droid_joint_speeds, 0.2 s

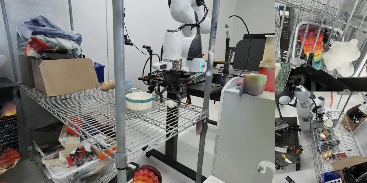R joints 18 52 7 -95 -11 147 9, 606 281 14, 1 0 -100, -38 92 0, 84. Camera 1252 810 293, -62 -74 -25, -77 64 0

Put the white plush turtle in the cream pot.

[-0.01, 0.01, 0.01, 0.04, 0.01, -0.05, -0.01, 0.47]
